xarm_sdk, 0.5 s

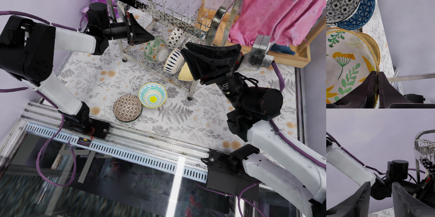R 169 -47 386, 30 76 58, 95 -28 -13, 24. L 365 123 202, 52 -84 -13, -24 -29 93, 3. Camera -135 -64 705, 39 11 -91, 26 -96 0
right.set_servo_cartesian([169.4, -47.2, 386.1, -13.0, -53.7, -95.6])
right.set_gripper_position(227)
left.set_servo_cartesian([365.0, 122.7, 201.6, 97.8, -20.8, 28.9])
left.set_gripper_position(29)

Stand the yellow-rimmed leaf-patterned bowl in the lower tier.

right.set_servo_cartesian([169.5, -47.3, 386.1, -13.2, -53.7, -95.5])
right.set_gripper_position(223)
left.set_servo_cartesian([384.9, 112.1, 196.6, 95.7, -23.0, 36.7])
left.set_gripper_position(0)
